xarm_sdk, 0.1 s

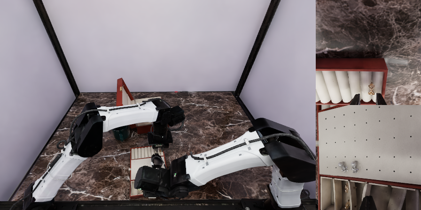R 87 34 28, 36 36 -86, 11 -93 -34, 2. L 238 -3 43, -2 2 -100, 12 -99 -2, 21. Camera -166 5 652, 76 0 -65, -1 -100 0
right.set_servo_cartesian([86.6, 34.0, 28.0, -158.4, -22.1, -1.5])
right.set_gripper_position(19)
left.set_servo_cartesian([238.3, -2.9, 43.2, -178.7, 0.8, 7.1])
left.set_gripper_position(187)

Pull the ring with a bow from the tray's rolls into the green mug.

right.set_servo_cartesian([85.5, 33.1, 24.1, -159.0, -21.8, -1.2])
right.set_gripper_position(0)
left.set_servo_cartesian([242.8, -5.2, 35.9, -179.6, 0.0, 6.7])
left.set_gripper_position(192)
